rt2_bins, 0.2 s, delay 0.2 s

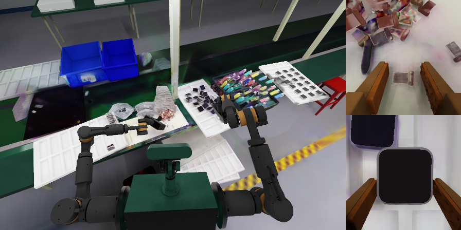R 593 -409 45, 15 -34 -93, -92 -40 0, 47. L 589 65 16, 46 -35 -82, -61 -79 -1, 28. Camera -97 -4 1001, 62 -2 -79, -4 -100 0

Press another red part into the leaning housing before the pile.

0 129 128 129 126 127 128 130 128 128 129 127 129 144 157
